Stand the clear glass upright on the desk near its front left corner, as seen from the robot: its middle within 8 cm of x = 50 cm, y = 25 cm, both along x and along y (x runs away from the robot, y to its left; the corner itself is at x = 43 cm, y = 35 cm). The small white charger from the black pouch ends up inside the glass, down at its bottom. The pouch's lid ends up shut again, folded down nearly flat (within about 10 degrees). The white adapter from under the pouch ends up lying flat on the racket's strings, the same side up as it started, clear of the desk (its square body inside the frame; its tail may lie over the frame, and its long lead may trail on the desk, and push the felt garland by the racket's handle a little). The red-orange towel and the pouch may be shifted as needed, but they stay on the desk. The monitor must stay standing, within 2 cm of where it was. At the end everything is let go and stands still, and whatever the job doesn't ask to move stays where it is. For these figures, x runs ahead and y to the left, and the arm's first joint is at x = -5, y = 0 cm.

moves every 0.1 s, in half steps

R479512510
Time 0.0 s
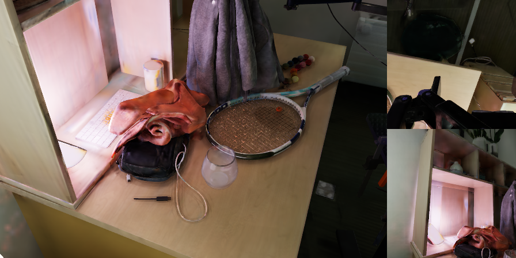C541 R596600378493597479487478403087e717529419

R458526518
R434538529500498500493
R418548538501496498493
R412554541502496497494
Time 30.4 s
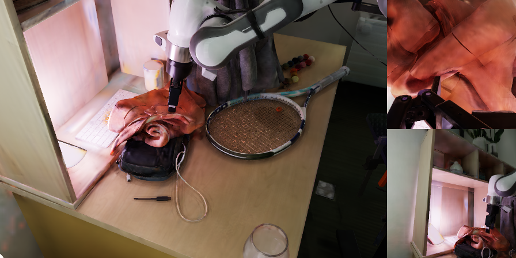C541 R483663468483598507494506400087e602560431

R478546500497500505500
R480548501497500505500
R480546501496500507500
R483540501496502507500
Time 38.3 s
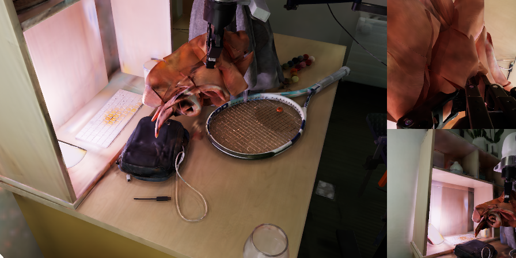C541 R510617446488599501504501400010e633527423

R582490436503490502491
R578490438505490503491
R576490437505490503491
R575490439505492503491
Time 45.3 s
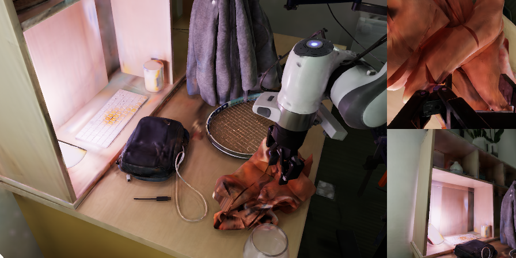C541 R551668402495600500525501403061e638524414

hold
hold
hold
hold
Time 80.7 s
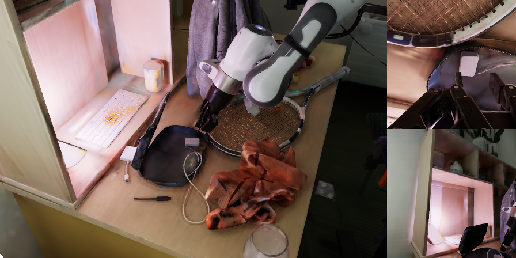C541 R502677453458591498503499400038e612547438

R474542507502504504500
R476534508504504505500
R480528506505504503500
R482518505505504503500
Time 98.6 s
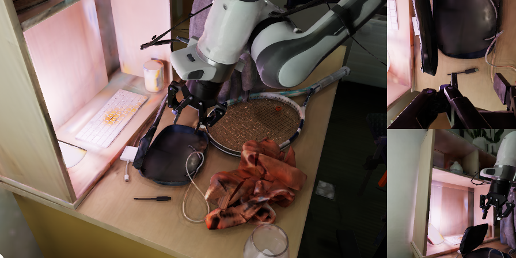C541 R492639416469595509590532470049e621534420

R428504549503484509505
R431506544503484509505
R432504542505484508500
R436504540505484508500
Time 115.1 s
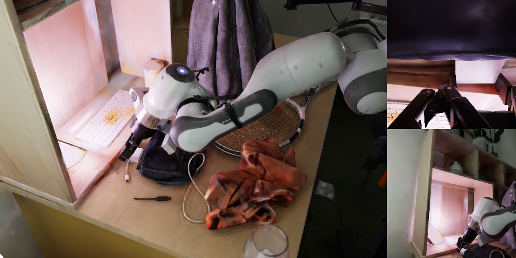C541 R447689443449585511479500402051e591605422

hold
hold
hold
hold
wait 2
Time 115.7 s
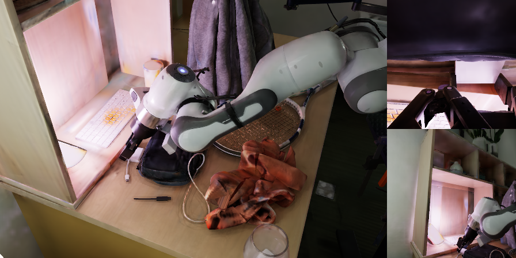C541 R448689443449585511479500402051e591604422

hold
hold
hold
hold
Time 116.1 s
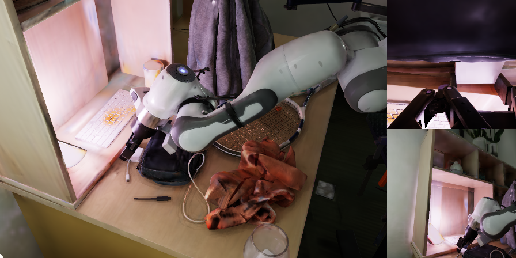C541 R448689443449585511479500402051e591603422

R501476498
R502454497
R504428498
R506410499
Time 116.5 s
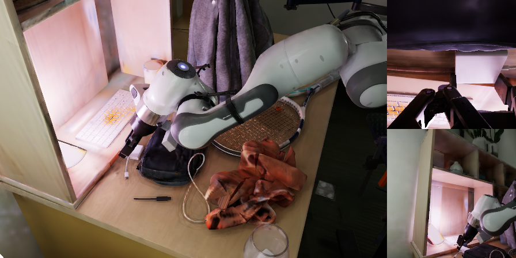C541 R448684443449585511478500402051e591598421

R513402501
R524402504
R551422509502486494490
R576438515503474492490
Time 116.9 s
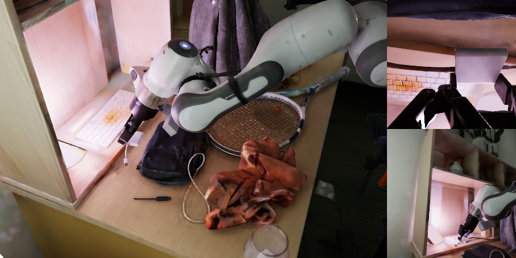C541 R450672443449585510481500402051e592584420

R571460515501476491490
R584474521501472491490
R592482524501468491490
R594486525501468491490
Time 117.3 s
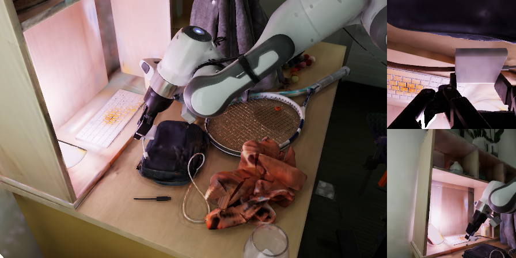C541 R461669444452588504494501400051e596569424

R600484529501466491490
R602480530500466493490
R598478530502466494490
R598480532502466494490
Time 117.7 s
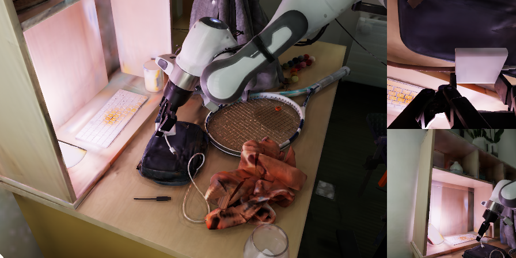C541 R474669447457590496511501401051e603558432

R600482533502466494490
R595484533502468494490
R594488535499468497490
R594492535498470499490
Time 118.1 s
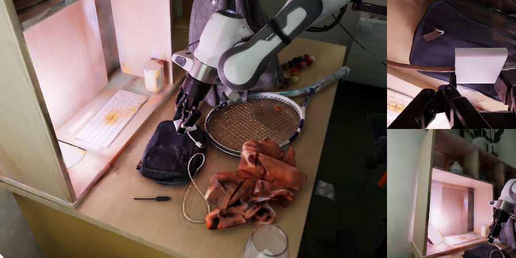C541 R489669450462592489528500404051e610550439

R584494533496474502490
R584498535497476505490
R583500537496476509490
R573500535496480509490
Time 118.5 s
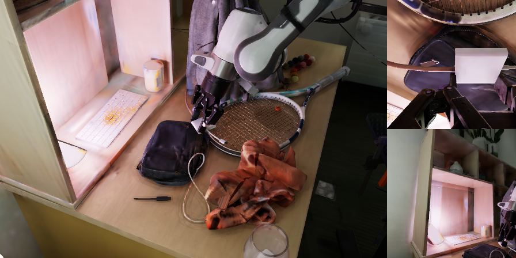C541 R502671452464591482542499409051e617545446

R573502538495480511490
R575504539497480512490
R566502538497482512490
R568504542497482512490
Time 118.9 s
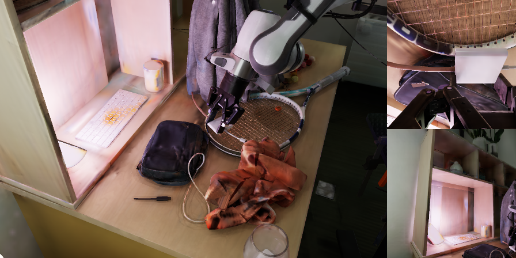C541 R513673454463590476551498414051e624543453

R571504541497480512490
R562502540497484512490
R566504542497482512490
R563504543497482512490
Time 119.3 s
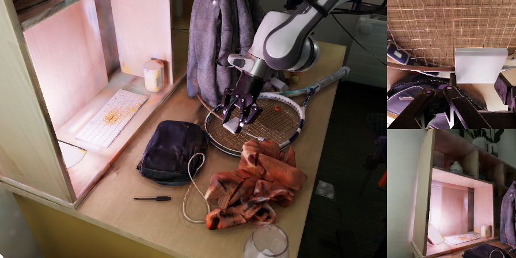C541 R527676456464588469562498422051e633542461

R551504540497486512490
R536510537496490509490
R520516532496492509490
R503512525495496508490
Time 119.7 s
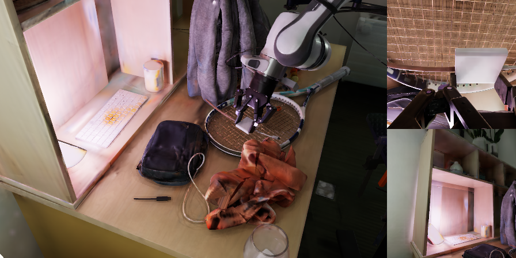C541 R536678459465587466568499427051e638541465

R490518522496500507490
R482520524496502507490
R477520525497504508490
R476516530497504508490
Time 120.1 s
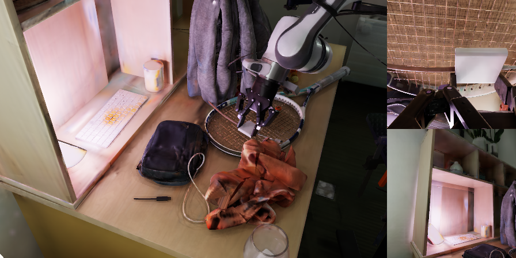C541 R538681457465587464570499428051e639543468

R475518531498506506490
R476518534498506506490
R474522536498506506490
R474524536500506507490
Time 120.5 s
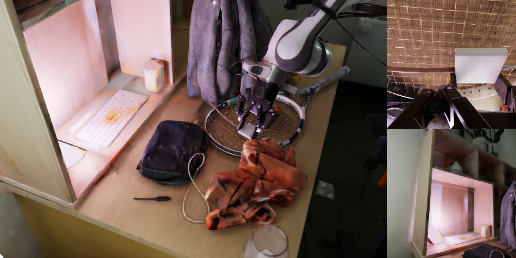C541 R538683457465586464570498428051e638545469

R474522536501504506490
R473518538501504506490
R473514538501504506490
R473514538501504506490
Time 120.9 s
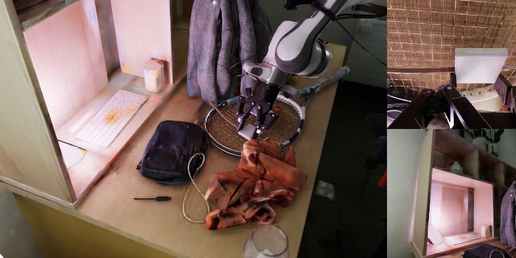C541 R538684457464586464569498428051e638545469

R473514538501504506490
R473514538501504506490
R474514536501504506490
R477512528
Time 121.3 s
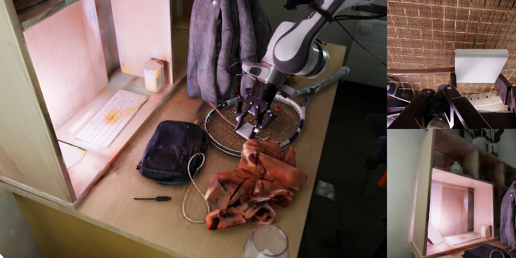C541 R537685461463586465569500428051e637547471

R482504512
R489498502
R496498500
hold
